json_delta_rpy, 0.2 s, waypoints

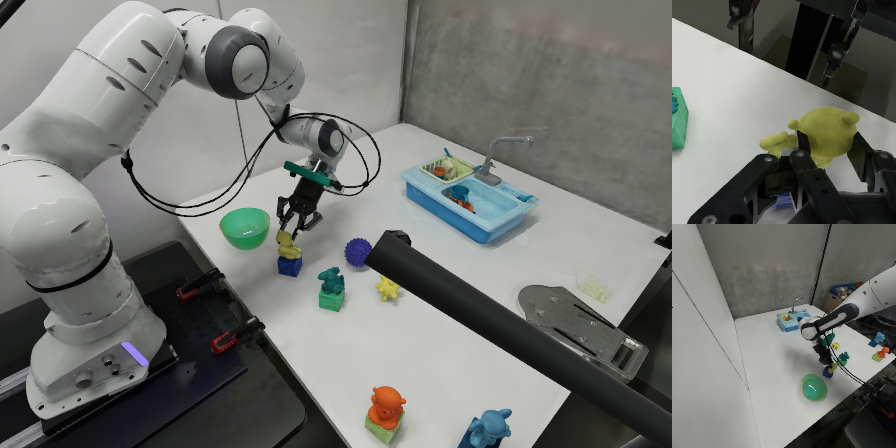R 430 103 124, -76 -24 -60, -40 90 15, 36. Camera 62 -545 752, 50 60 -63, 77 -64 0

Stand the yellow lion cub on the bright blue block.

{"arm": {"position": {"x": 5.2, "y": 0.6, "z": -7.0}, "rotation": {"roll": -1.4, "pitch": -1.5, "yaw": 0.1}, "grip": 0.01}}
